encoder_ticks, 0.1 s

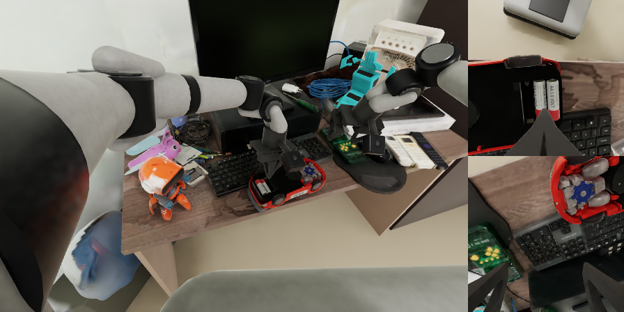R joints -41 49 -27 -87 -64 -72 -45, 544 -240 159, 20 18 -96, -1 98 18, 69. L joints -68 9 -78 -63 -8 -25 -83, 460 -31 109, -29 7 -96, -31 94 16, 0. Torso joints 600. Base. Camera 63 61 586, 70 0 -71, -2 -100 -1
1580,2608,1739,1055,1323,1224,1531,69,1272,2147,1164,1328,1959,1765,1105,0,600,0,0,2048

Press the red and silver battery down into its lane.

1580,2608,1739,1055,1323,1224,1531,70,1272,2147,1164,1328,1959,1765,1105,0,600,0,0,2048
